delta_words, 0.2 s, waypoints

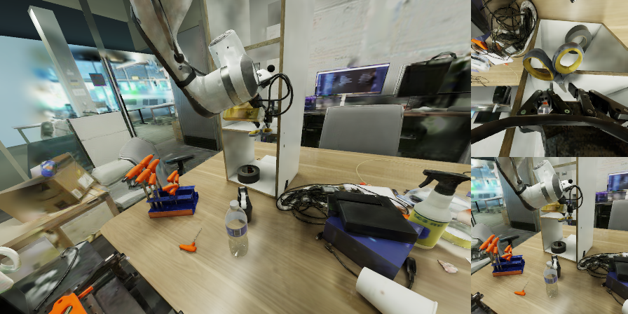R 103 151 630, 39 78 49, -81 3 59, 40. Camera 487, -3 41 91, 100 8 0

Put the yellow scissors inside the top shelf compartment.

R right 1 down 5 away 1 tipright 1 open 1
